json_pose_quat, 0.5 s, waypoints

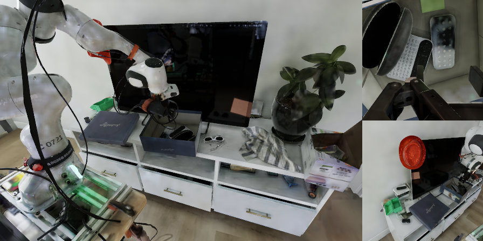R 474 -144 384, 23 12 -96, 0 99 13, 62. Camera -174 -631 906, 71 42 -56, 48 -88 -5
{"arm": {"position": [0.474, -0.144, 0.384], "rotation": [0.117, 0.009, 0.991, 0.062], "gripper": 0.062}}

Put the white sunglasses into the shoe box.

{"arm": {"position": [0.489, -0.224, 0.392], "rotation": [0.090, 0.195, 0.973, 0.085], "gripper": 0.052}}
